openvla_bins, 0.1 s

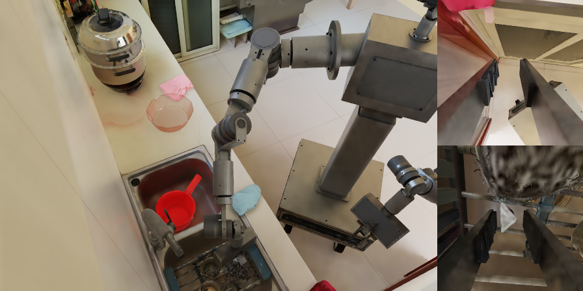R 62 449 1282, 0 60 80, -82 46 -35, 29. L 490 338 1152, -36 72 59, -54 -68 50, 24. Base. Camera 1228, 0 -59 -80

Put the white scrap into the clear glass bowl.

128 128 128 128 128 128 64 128 128 128 128 128 128 63 128 128 128
